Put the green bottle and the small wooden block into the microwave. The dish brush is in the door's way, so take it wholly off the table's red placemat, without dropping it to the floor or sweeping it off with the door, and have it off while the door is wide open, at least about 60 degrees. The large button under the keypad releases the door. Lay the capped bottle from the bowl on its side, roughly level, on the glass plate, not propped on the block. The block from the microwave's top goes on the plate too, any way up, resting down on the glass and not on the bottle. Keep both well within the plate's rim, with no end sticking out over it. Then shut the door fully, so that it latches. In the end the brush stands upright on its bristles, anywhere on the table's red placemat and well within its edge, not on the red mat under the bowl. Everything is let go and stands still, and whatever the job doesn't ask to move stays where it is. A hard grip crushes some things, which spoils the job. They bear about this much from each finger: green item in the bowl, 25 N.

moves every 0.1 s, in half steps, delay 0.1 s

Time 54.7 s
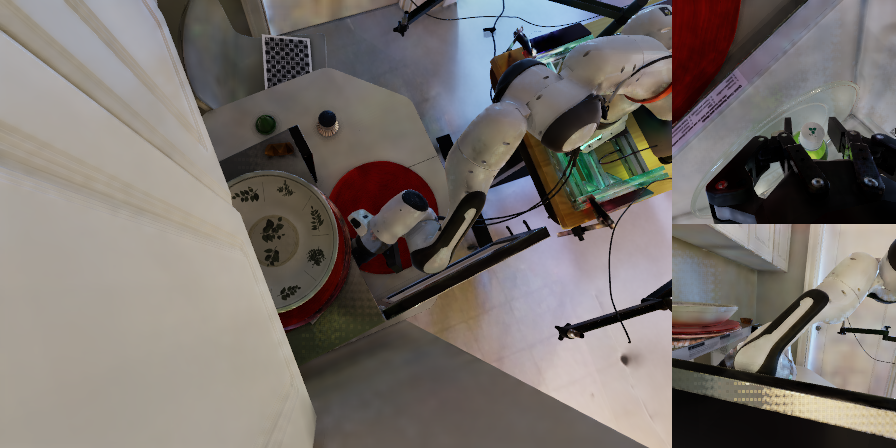C581 R503781257445568452502444417044e609677340

R602414637519492495500
R584402641524490498500
R553390638529490502500
R531386632532488504500
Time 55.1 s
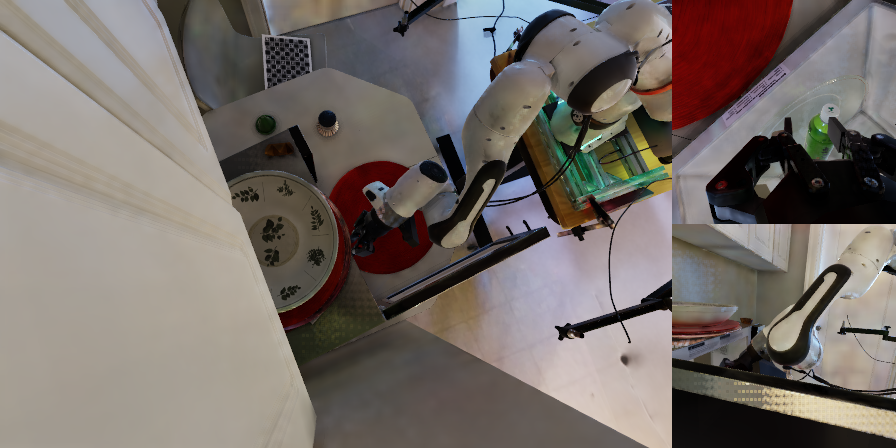C581 R512771276447574458500450413044e612657351

R514386627534488505500
R502384623534488505500
R496386617532488504500
R494388609532488504500
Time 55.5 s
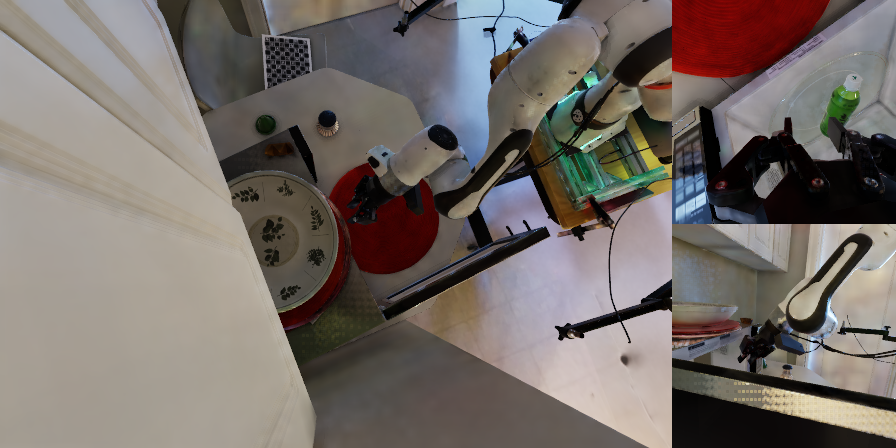C581 R511755298447579469502464407044e623639355

R492390604531486506500
R493392599533486507500
R491396598533484507500
R487398596533484507500
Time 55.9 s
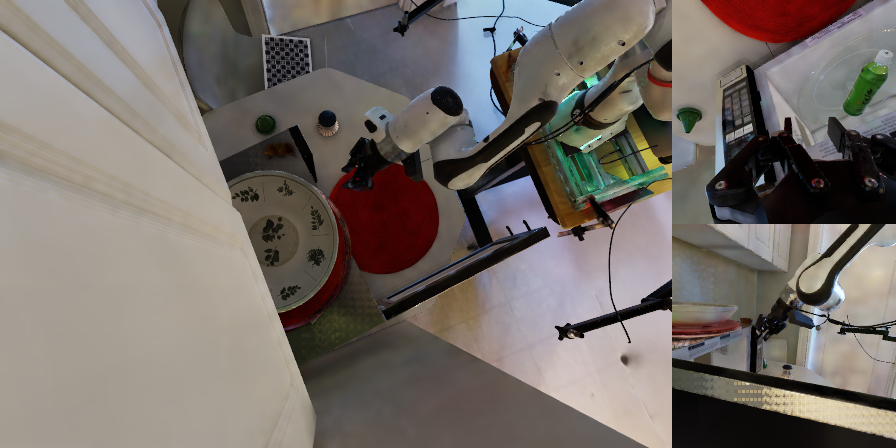C581 R508738318446582480503479402044e634628357

R472402587532484509500
R454408578531484510500
R421428543524488514500
R391448510518490517500
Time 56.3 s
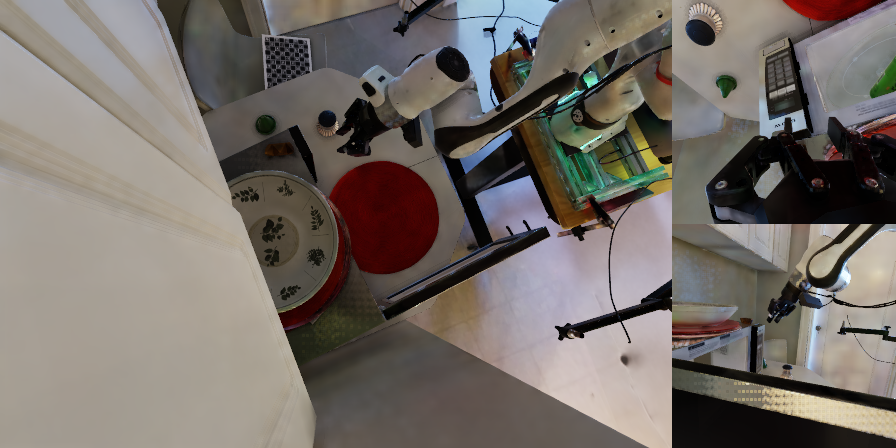C581 R504723337443582491505493400044e641623358

R366474473512492520500
R349496450509492521500
R352512440507494520500
R360516440504494521500
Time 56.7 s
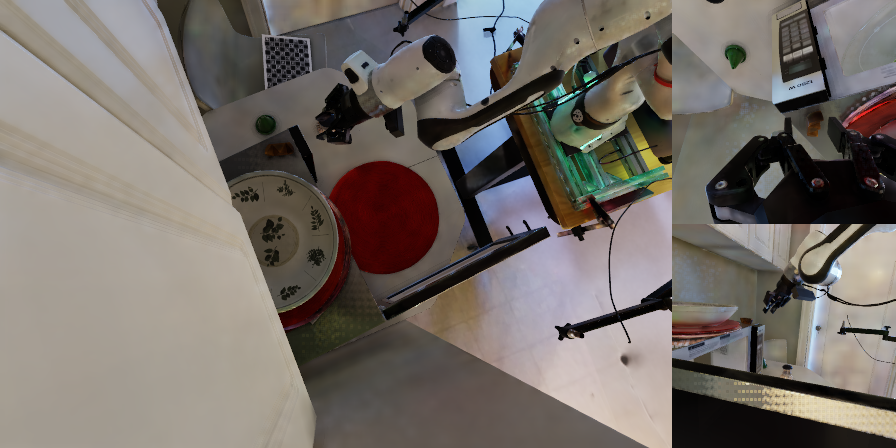C581 R490716340437578495505497400044e636626357

R394514447505494516500
R424510455504492514500
R450504463503492511500
R462500465504492509500
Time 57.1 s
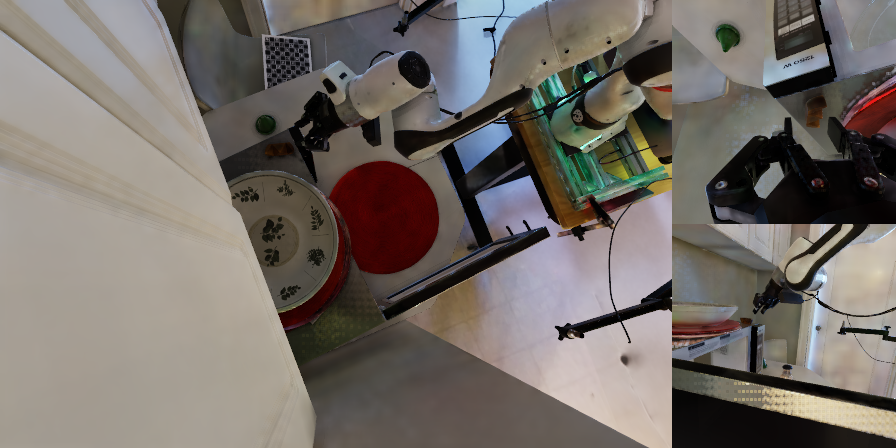C581 R479718337434575496504498400044e628634354

R470500467504492509500
R473502466502492508500
R478506469503492506500
R485508478503494504500
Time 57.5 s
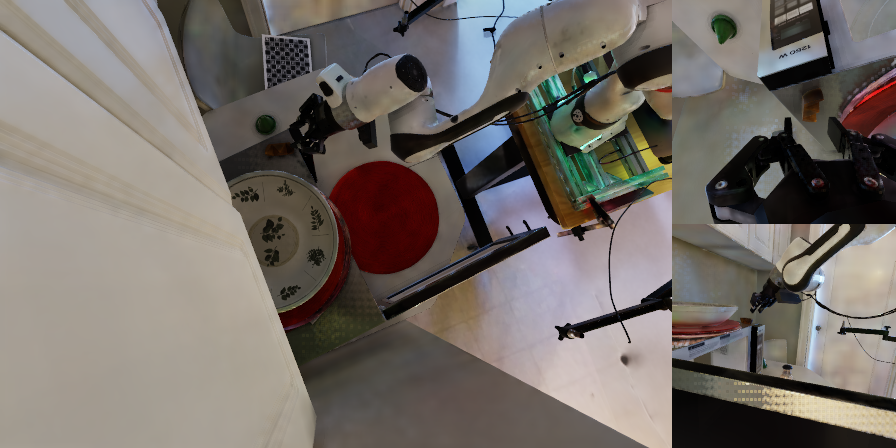C581 R476717335432573496505499400044e626635353

R491504488
R497500496
R502496501
R503496502
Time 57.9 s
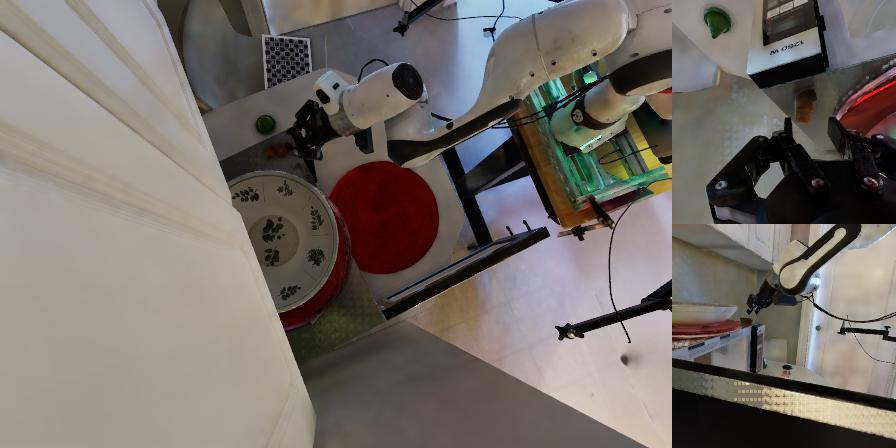C581 R474719333431572495507500400044e625638352

R505498503
R505498503
R505498503
R505498503
R505498503
R505498503
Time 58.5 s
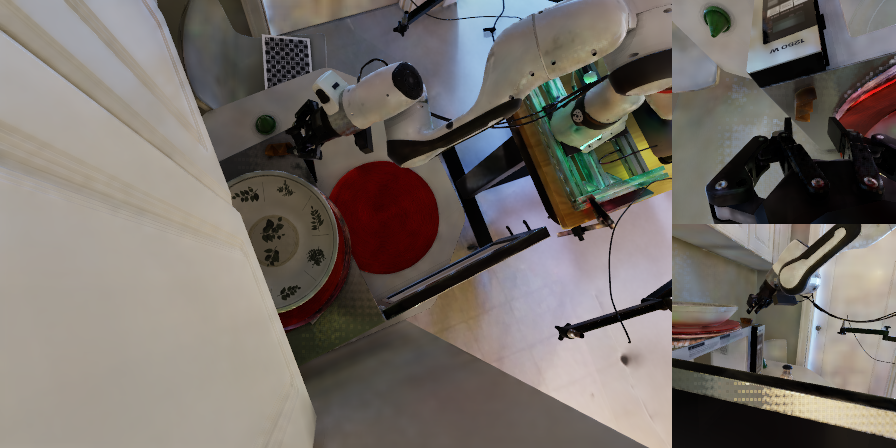C581 R474719333431572495507500400044e625638352

R506498501
R506498501
R506500501
R506502501
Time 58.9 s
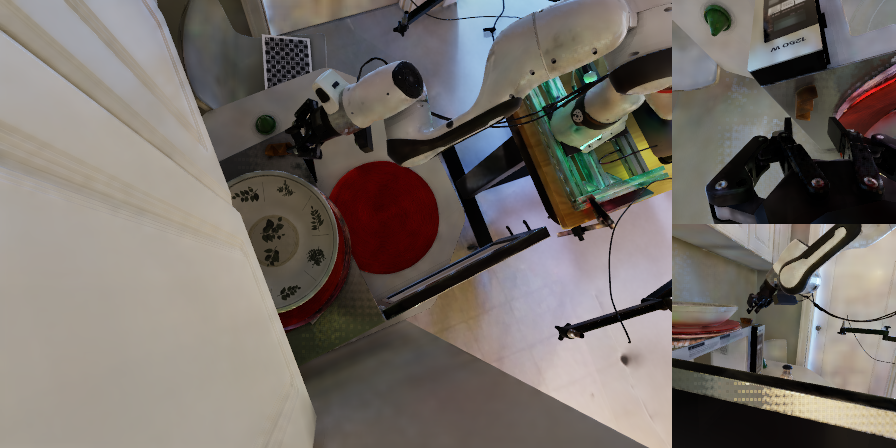C581 R474718333431572495508500400044e625637352

R506504501
R506504501
R504502500
R491516500
R479532497500498500500
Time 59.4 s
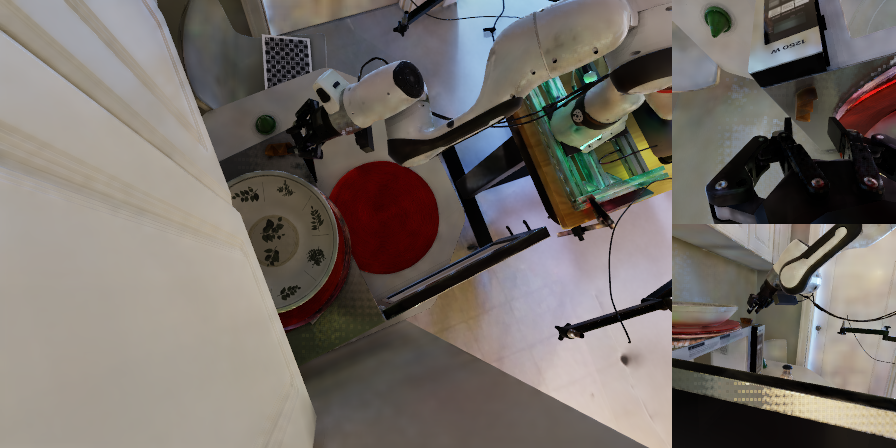C581 R474718333431572495508500400044e625637353

R463548496
R449558497500496500500
R437560494
R430558493
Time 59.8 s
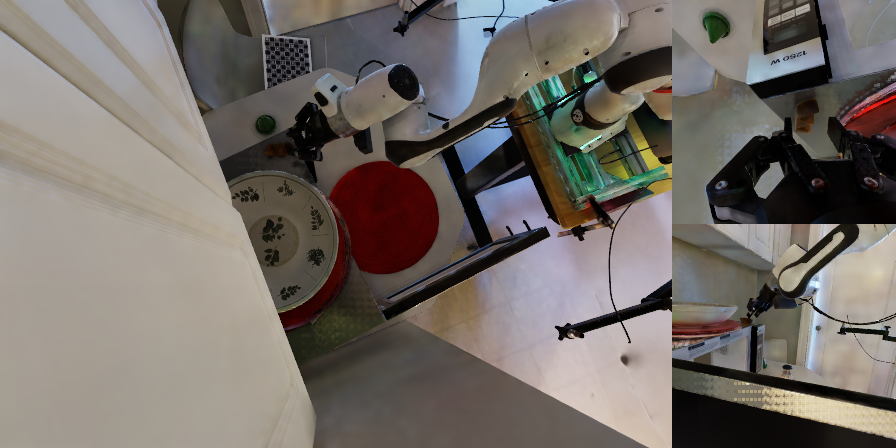C581 R474724333433574494509500400044e622640353

R439542494
R452526491
R463512493
R470504492
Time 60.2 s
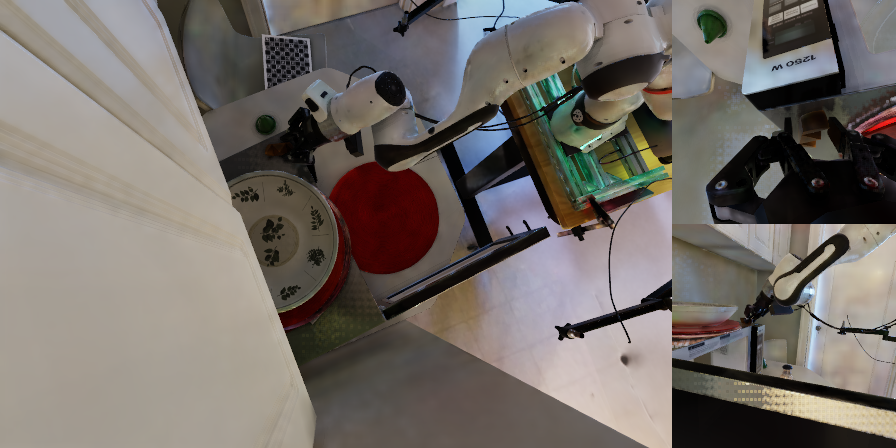C581 R469729333433574494510501401044e618645353

R473504494
R475506495
R480508495498500503468
R486506497499500502468
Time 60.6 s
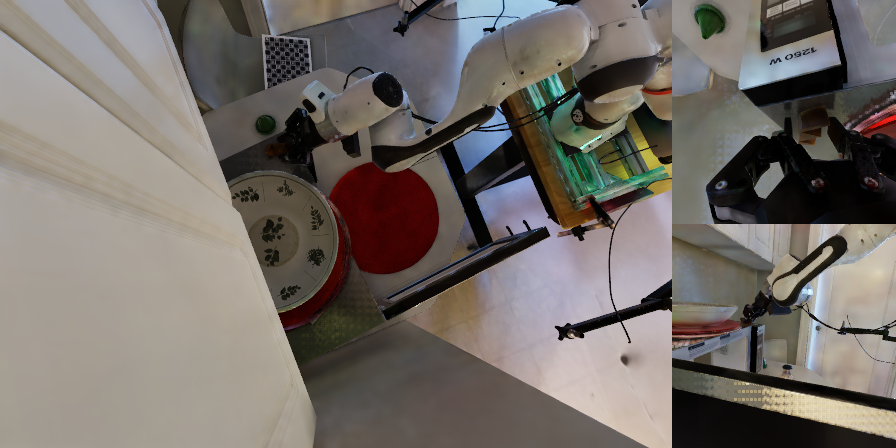C581 R467730332432573494510501401043e617647353

R490502497499500502471
R495496497499500502482
R500496500500500500489
R503496499500500500489
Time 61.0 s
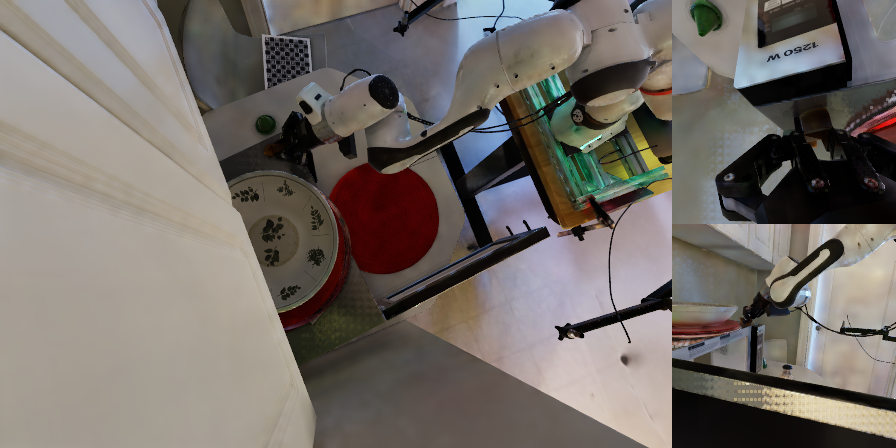C581 R465730332431572493510500401024e615649353

R504498500500500500489
R504498500
R504498500
R504498500
R504498500
R518476501
R530454503
R543438506
